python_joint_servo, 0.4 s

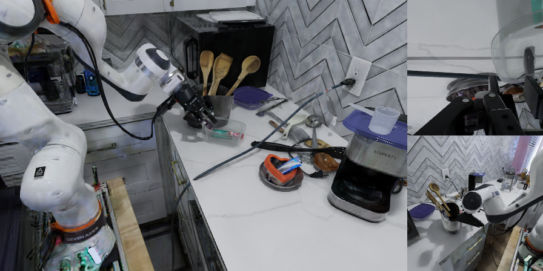R joints -13 -17 43 -144 -50 129 130, 474 105 99, 47 -59 -66, 86 46 20, 29. Camera 107 -559 574, 37 73 -57, 89 -45 -1
arm.servo_j([-0.225, -0.304, 0.746, -2.511, -0.871, 2.255, 2.270])
arm.gripper.move(0.029)

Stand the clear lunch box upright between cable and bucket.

arm.servo_j([-0.172, -0.249, 0.532, -2.373, -0.460, 2.279, 1.859])
arm.gripper.move(0.030)
